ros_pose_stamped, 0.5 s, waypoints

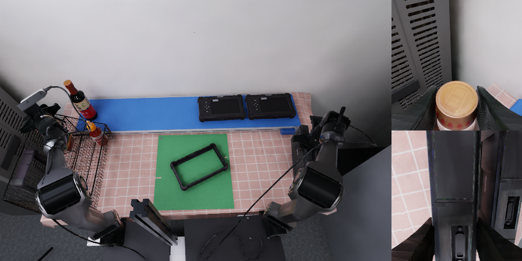R 238 -449 159, 9 -2 -100, -20 -98 0, 35. L 380 561 287, 61 69 -38, 74 -67 -3, 34. Camera -140 -20 965, 51 -1 -86, -5 -100 -2
right_pose: {position: {x: 0.2378, y: -0.4487, z: 0.1592}, orientation: {x: 0.994, y: -0.103, z: 0.044, w: 0.006}}
right_gripper: {position: 0.0349}
left_pose: {position: {x: 0.3795, y: 0.5610, z: 0.2865}, orientation: {x: -0.764, y: -0.329, z: -0.502, w: 0.236}}
left_gripper: {position: 0.0342}

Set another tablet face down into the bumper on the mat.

right_pose: {position: {x: 0.2378, y: -0.4487, z: 0.1591}, orientation: {x: 0.994, y: -0.103, z: 0.044, w: 0.006}}
right_gripper: {position: 0.0000}
left_pose: {position: {x: 0.3775, y: 0.5617, z: 0.2771}, orientation: {x: -0.766, y: -0.339, z: -0.493, w: 0.233}}
left_gripper: {position: 0.0000}
